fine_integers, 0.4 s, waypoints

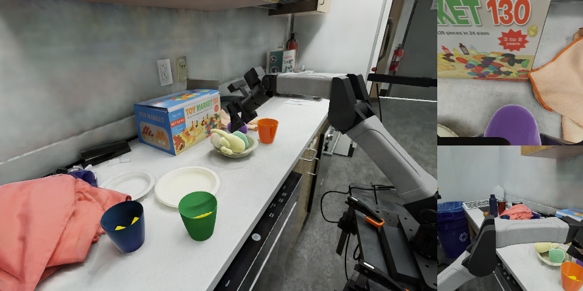R 549 -300 36, 74 -12 -66, -18 -98 -2, 74. Camera 288 473 374, 37 -81 -45, -92 -39 -5
54877,-29981,3614,28004,-2651,12718,7392

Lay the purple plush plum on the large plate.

54896,-30181,3858,27791,-2618,12753,7400
